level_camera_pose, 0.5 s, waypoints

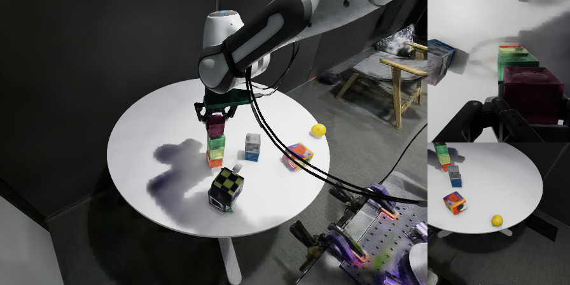R 10 488 568, -3 100 0, -97 -3 -24, 54. Camera 687, 1 71 71, 100 -1 0
R503622392497600500403497476054

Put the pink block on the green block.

R504621392500600500403500476013
